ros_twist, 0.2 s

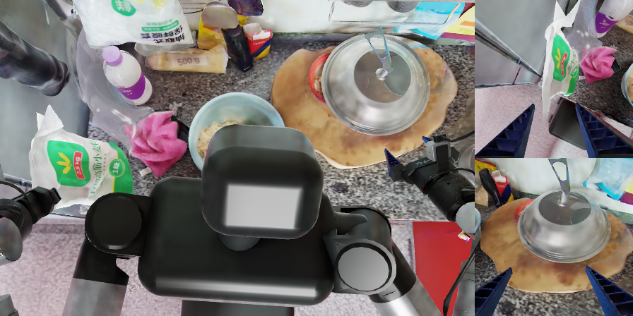R 253 -418 231, 77 30 -56, 37 -93 0, 103. L 57 420 379, 41 16 -90, 47 -88 6, 60. Camera -5 0 1203, 20 1 -98, 6 -100 0

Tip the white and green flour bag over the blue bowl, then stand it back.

right_twist: {linear: {x: 0.000, y: 0.000, z: 0.000}, angular: {x: 0.00, y: 0.00, z: 0.00}}
right_gripper: {position: 0.103}
left_twist: {linear: {x: 0.041, y: 0.024, z: -0.092}, angular: {x: -0.08, y: 0.07, z: 0.00}}
left_gripper: {position: 0.060}
